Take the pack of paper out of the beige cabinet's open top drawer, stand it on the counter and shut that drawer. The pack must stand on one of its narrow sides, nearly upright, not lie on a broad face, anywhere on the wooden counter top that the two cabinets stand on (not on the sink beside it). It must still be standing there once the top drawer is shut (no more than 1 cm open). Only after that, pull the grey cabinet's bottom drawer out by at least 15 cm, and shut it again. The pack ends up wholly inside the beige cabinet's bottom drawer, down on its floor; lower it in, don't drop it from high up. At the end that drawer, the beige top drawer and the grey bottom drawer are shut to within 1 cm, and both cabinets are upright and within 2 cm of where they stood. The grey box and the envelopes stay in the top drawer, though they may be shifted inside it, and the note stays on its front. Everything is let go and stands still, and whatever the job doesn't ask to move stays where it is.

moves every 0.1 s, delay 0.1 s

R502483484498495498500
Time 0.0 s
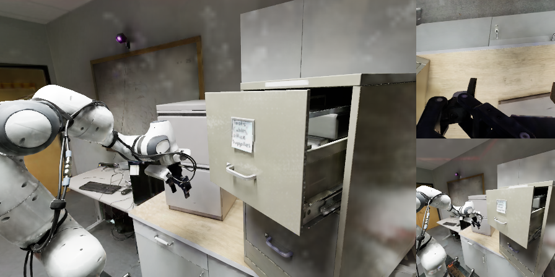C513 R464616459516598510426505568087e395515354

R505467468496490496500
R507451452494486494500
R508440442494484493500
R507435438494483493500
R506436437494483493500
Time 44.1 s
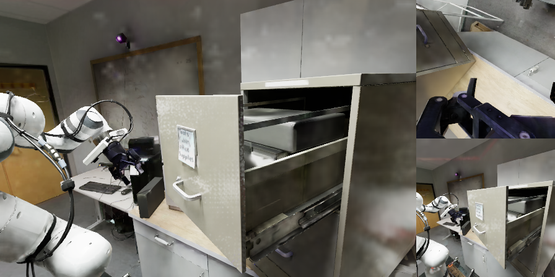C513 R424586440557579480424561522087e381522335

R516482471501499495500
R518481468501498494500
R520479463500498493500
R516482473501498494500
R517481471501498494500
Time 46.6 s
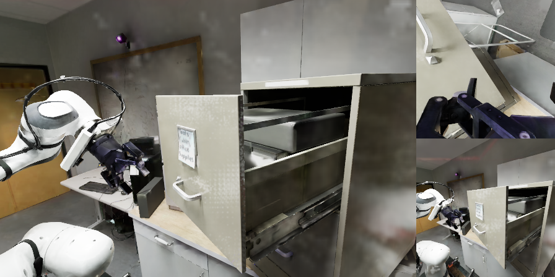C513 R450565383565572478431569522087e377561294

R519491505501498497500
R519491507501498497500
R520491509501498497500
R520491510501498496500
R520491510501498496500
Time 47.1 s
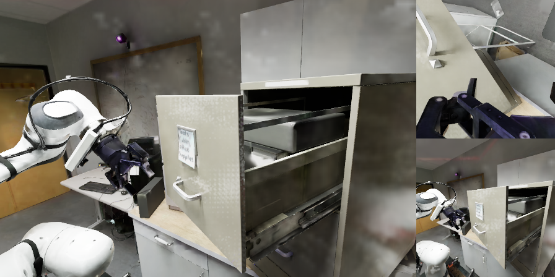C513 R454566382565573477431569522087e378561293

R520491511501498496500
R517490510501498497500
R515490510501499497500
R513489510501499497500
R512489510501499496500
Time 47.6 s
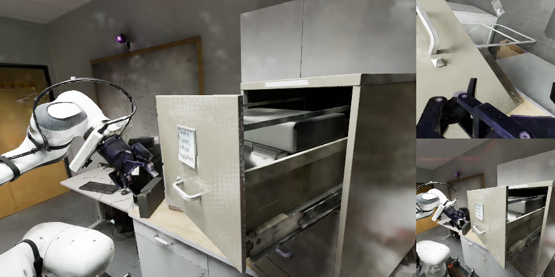C513 R456566382565573478431569522087e378560293

R512489510501499496500
R511489510501499496500
R509491508
R506493505
R503495503
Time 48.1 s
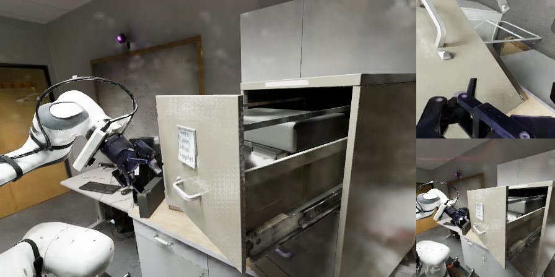C513 R458565384568571479432571521087e379559294

R501496501
R499497500
R499498500
hold
hold
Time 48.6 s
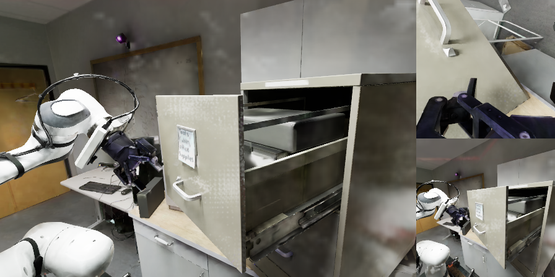C513 R459563385568570479433571521087e379558294

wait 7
R502501501
R505501503
R508501505
R511501507
R513499509
R514498509
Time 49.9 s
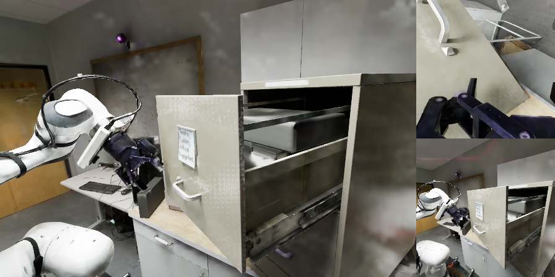C513 R460564385567571479432570522087e379557295

R515497509
R516496510
R523496515
R533496520499498498500
R545496527499495496500
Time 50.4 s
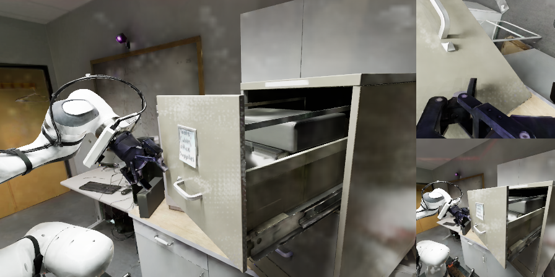C513 R463565387566571478432570523087e380553297

R554497532499493494500
R558497534499491493500
R549497529499492494500
R548497528498492493500
R548497528498491492500
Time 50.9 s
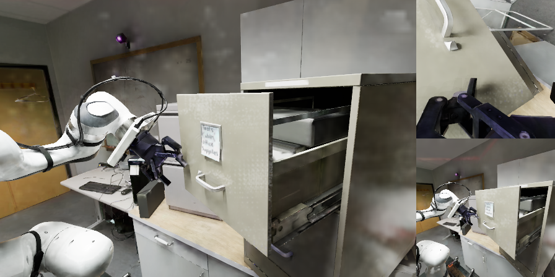C513 R477565395571568482435573519087e383546301

R550497530498490491500
R543497526499491492500
R545498527499490491500
R546498528498489490500
R549498529498488489500
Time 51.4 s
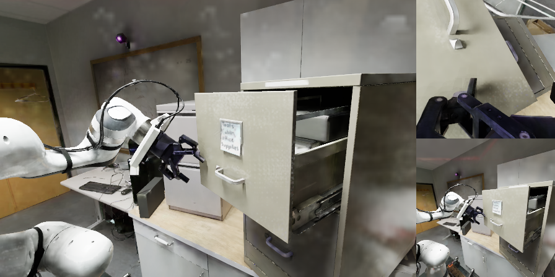C513 R490565402577563487439578514087e386541305

R541498526498489491500
R542498527499489491500
R544499528499489491500
R548499530499488490500
R540498527498490492500
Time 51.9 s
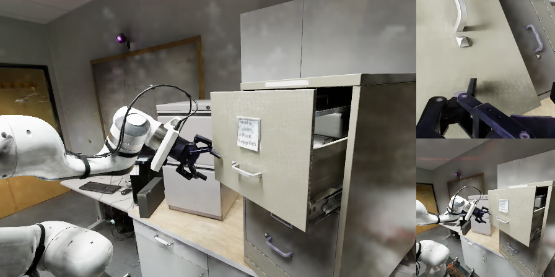C513 R503565409584554494446584507087e389536309

R542498528498490493500
R544498530498490493500
R549498533498489492500
R542497529498491493500
R543497530498491493500
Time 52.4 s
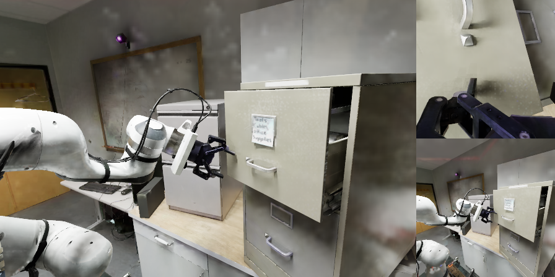C513 R517566415589546503454589502087e393530315

R542497531498492493500
R541497530498492494500
R535497527498493495500
R530497526499494497500
R526497525499496498500
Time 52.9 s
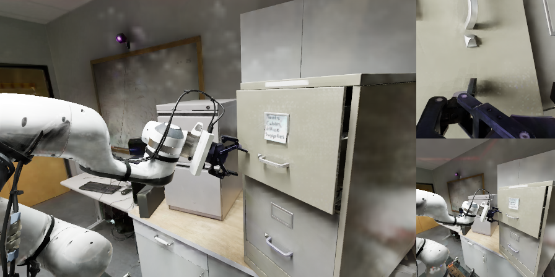C513 R530566422592539509461592497087e400523325

R522497524499496499500
R517497520499497499500
R515497519500496499500
R514497519500496499500
R514497519500496499500
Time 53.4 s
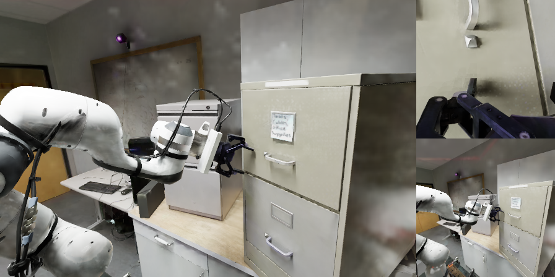C513 R535566425592539509462592496087e403520331

R514497519500497499500
R514497519500497499500
R513497518500497499500
R512496517499496498500
R512496517499496498500
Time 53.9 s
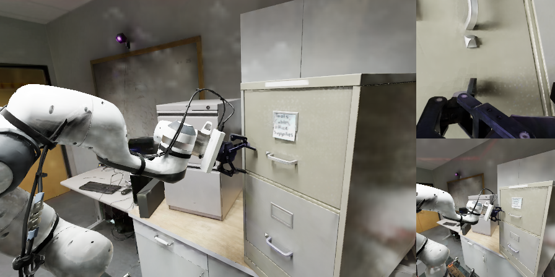C513 R537566426592539509461592497087e405519333

R512496517499496498500
R511496517499496499500
R511496517499496499500
R511496517499496499500
R511496517499496499500
R511496517499496499500
R511496517499496499500
R511496517499496499500
R511496517499496499500
R511496517499496499500
R511496517499496499500
R500500500500500500500
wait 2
R499499502
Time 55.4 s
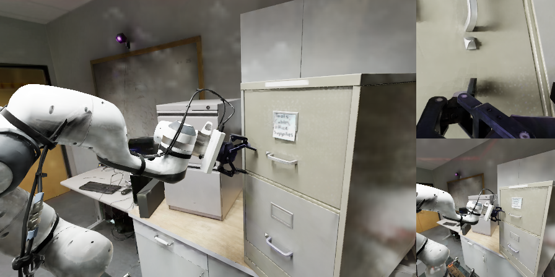C513 R538566426592539509461592497087e405519333

R498498504
R497498505
R497498505
R484497498
R470497492
R458497484
R450502488501497499500
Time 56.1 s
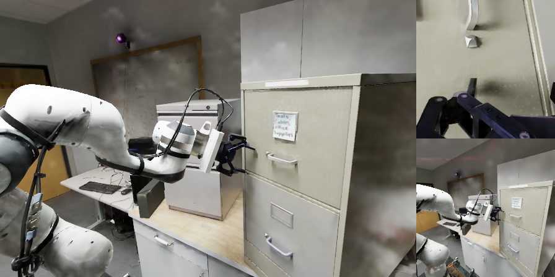C513 R535565426592538509462592497087e403520332

R446506494502495497500
R451508498501495497500
R455511507502494495500
R460512515503493494500
R461513521503493493500
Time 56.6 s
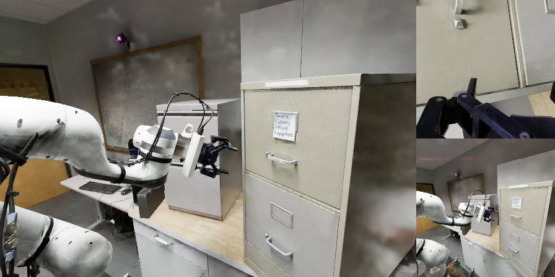C513 R521566428592536516464593497087e397524323

R471511516503495495500
R470510519503494494500
R470510522503493494500
R465511527504492493500
R472510519503494495500
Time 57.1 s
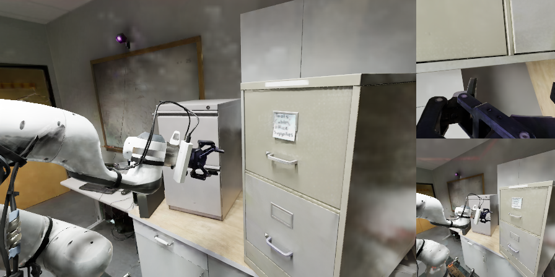C513 R509570439592528526471596498087e396525323

R472510520503494494500
R472510522503494493500
R468512527504493493500
R475511521503495494500
R475512522503494494500
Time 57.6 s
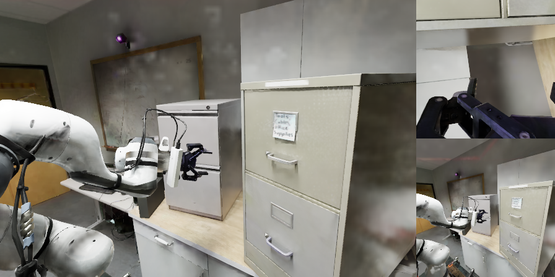C513 R499573449591521536478597500087e398524324

R473512524503494494500
R469514529504493493500
R476512521503495494500
R475512523503494494500
R474512525503493494500
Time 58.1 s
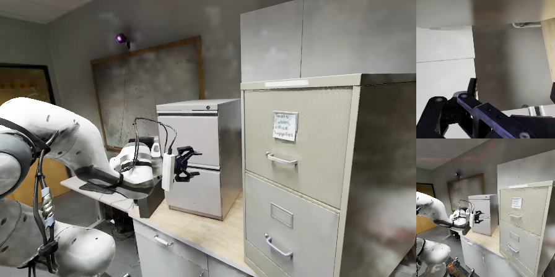C513 R490577458589514544483599503087e400522327

R470513529503492493500
R477511521503494494500
R476513523503494494500
R475513525503494494500e500491527
R470514529504492493500e500490532
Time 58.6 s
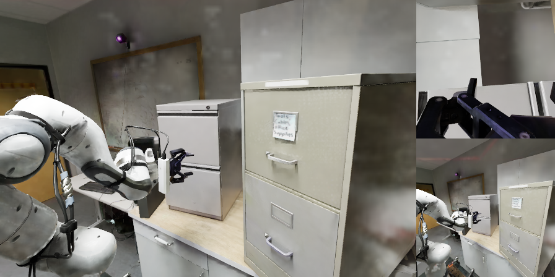C513 R480580469585506552489599505087e403519335

R477512522503494494500
R477513524503494494500
R476512526503493494500
R471512531504492493500
R478509525503494495500
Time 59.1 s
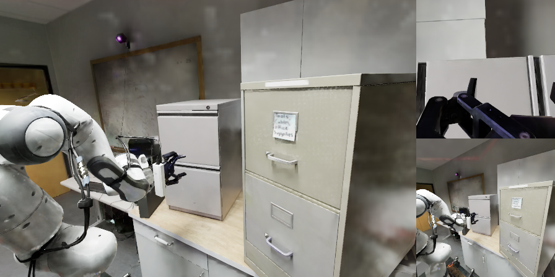C513 R470584479580498560496600509087e403516345

R478510528503493495500
R476510530503493494500
R473511534504492493500
R479510527503494495500
R478512529503493495500
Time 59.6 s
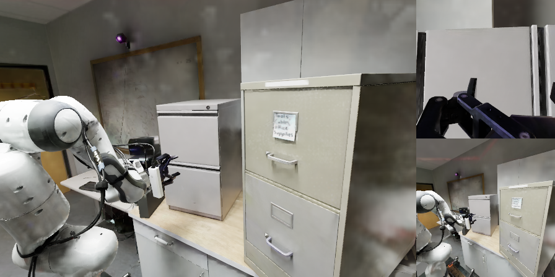C513 R461587488575491566501599513087e404514355

R476512531503493494500
R472512534504491493500
R479511527503493495500
R478512529503493495500
R477511530504493495500
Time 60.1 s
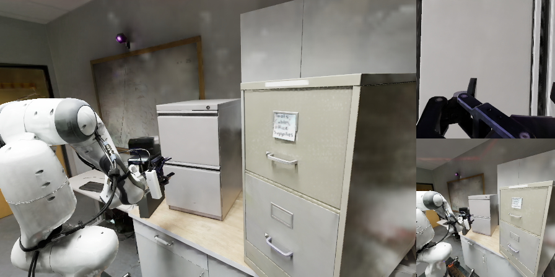C513 R450591499567483573506598517087e404515370

R472511534504492494500
R478510527503494495500
R478512528503494495500
R476511530504493495500
R472512534504491494500
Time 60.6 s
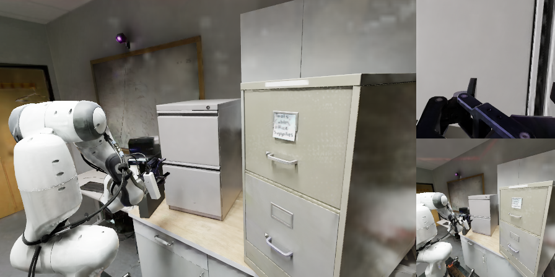C513 R440594510559477577511597521087e404517383

R479510527503493495500
R481510530503494495500
R481509533504494495500
R481507533504494496500
R484507536503495497500
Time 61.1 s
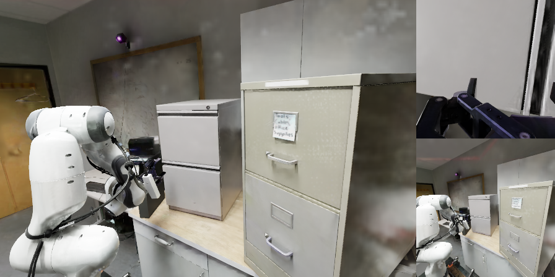C513 R432598520550470581515595526087e403521395

R489505536503496497500
R492503534502497497500
R496501525502498498500
R499500521
R501499518
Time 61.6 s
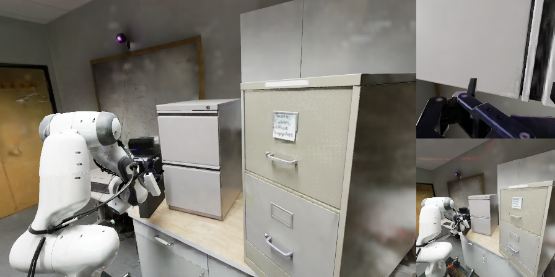C513 R427599532546467583515594529087e403526404

R501498517
R502498515
R502499514
R503500513
R503500513498500498500
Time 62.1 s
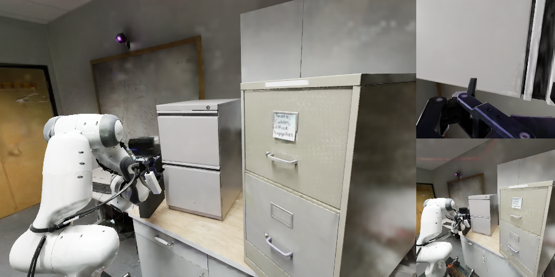C513 R427599536546466582515594531087e403528407

R503500513498500497500
R503501511498500497500
R504501508497500498500
R504501506497500498500
R504501504497500498500
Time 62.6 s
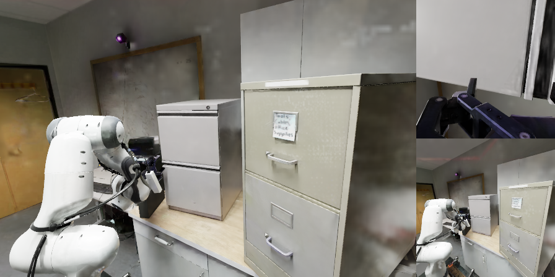C513 R426599540546465582515594532087e403529409

R504501503497500498500
R504501503497500498500
R504500503497500498500
R503500502
hold
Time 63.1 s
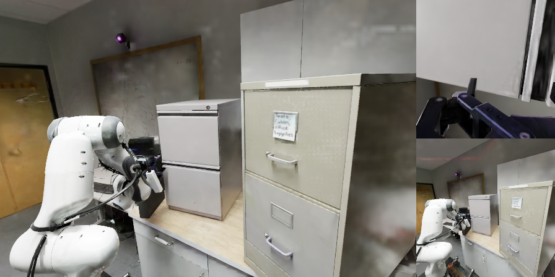C513 R427599541545466582516594530087e403529409

hold
R499499499
R499498499
R499498499
R499498499
R499498499
R499498499
R499498499
R500499498
hold
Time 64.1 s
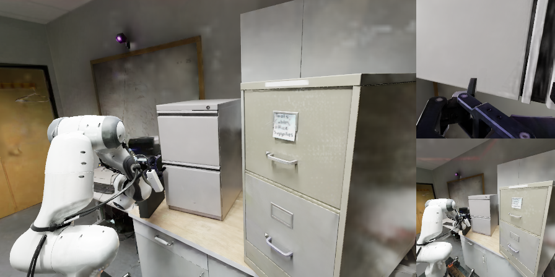C513 R427599541545466583517594529087e403529409

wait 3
R505499503
R510497507
R512495511
R512494515
R511494517
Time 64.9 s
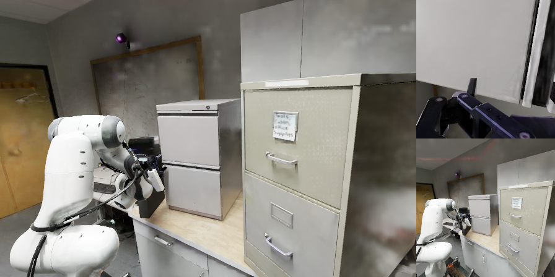C513 R429598541545466583517594529087e404529409

R509496518
R507497517
R507499516
R506500514
R505501513e495507509
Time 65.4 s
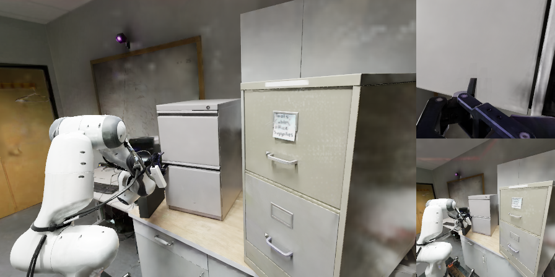C513 R431595545545466583517594529087e405529409

R503499510e494505507
R501497508
R498493504
R498490500
R499491500
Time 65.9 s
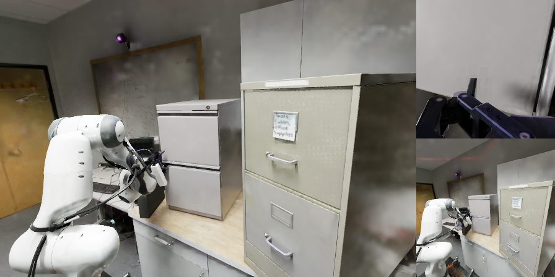C513 R432594547544466583518594529087e404529409

R500491499
R500491499
R500491499
R500491499
R500491499
R500491499
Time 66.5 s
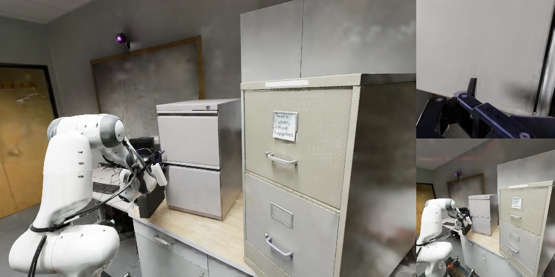C513 R432594547544468584517595528087e403528408

R500491499
R500491499
R500492499
R500492500
R500492500
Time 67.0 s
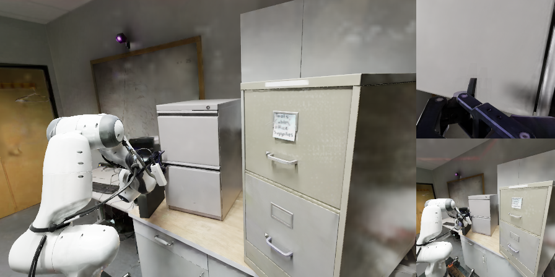C513 R432594546545468583517595528087e403528408

R500492500
R497492494
R495493489
R490493479
R486493469
R481493458
R477493449
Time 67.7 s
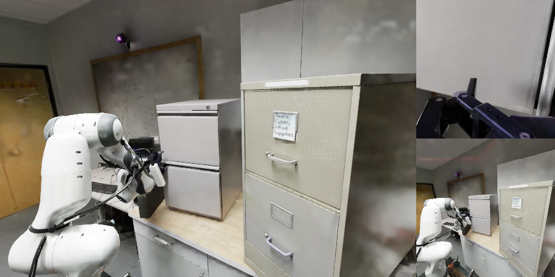C513 R430594543546469583516595527087e402527406

R476493447
R475493444503500499500
R474492443503500499500
R475492445503499499500
R475492445503499498500
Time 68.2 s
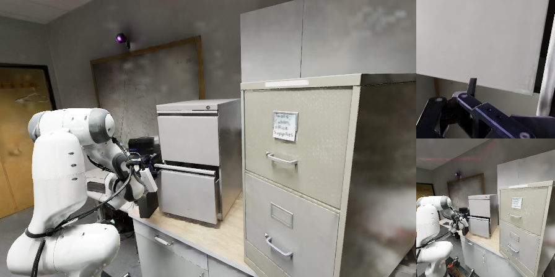C513 R424594528547469583516595527087e401522397

R475492445503499498500
R476492448503499498500
R482492459502499498500
R484493464
R486494469501499499500
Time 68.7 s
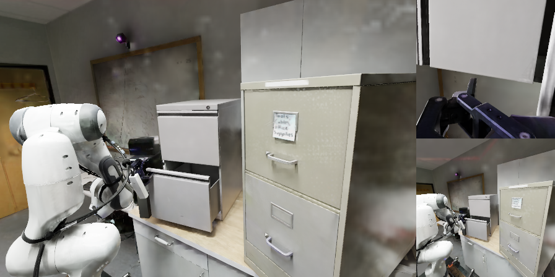C513 R417594513547469583515595527087e399518387

R488495473
R490500478499499500500
R493504484497499501500
R495507488495499501500
R496510491494499502500
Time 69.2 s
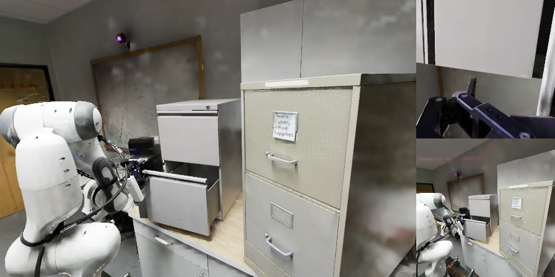C513 R414594507547471583513596526087e399517382

R496510493494499501500
R497513494494500501500
R497515495494500500500
R497517496494500500500
R497519497493499500500
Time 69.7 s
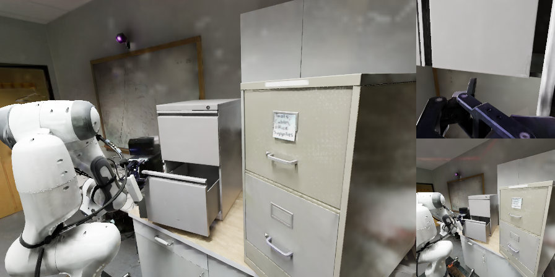C513 R414594506548474584510597524087e400516379

R497519497493499500500
R497519497494499500500
R498518497494500499500
R498518497494500499500
R498518497494500499500
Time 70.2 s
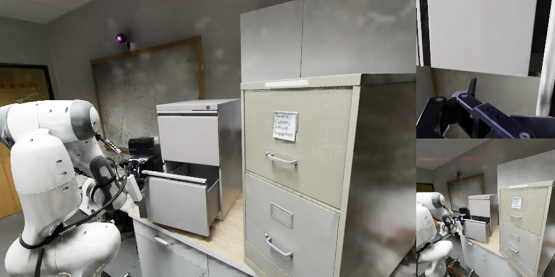C513 R414594506548476584510597523087e400516378

R498518497495500499500
R499518498495500500500
R501515500496500500500
R502511502
R503507503
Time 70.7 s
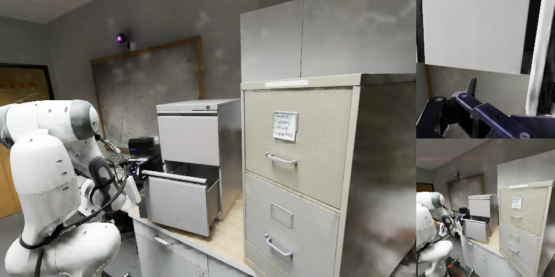C513 R413597505547479586510598519087e400516377

R501504503
R500503503
R499502503
R499500503
R500499503
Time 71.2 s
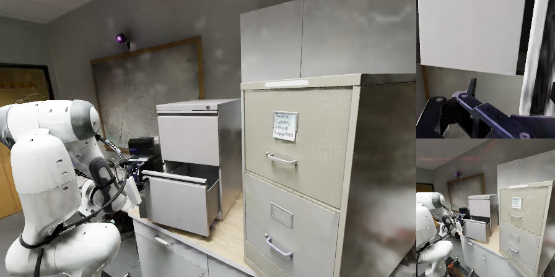C513 R414599505547480586510598517087e400516378

R500498503
R500498503
R500499502
R500499502
R500499502
R500499502
R500499502
hold
R500496500501500500500
R500492499502500499500
R501493501
R502494503
R503495504
R503496505
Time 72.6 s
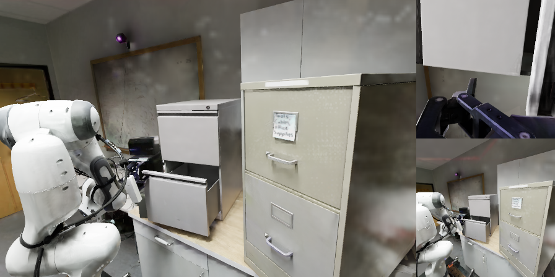C513 R414597507548479585510598519087e400516379

R504498507
R505500507
R507501512
R509501516
R514501528
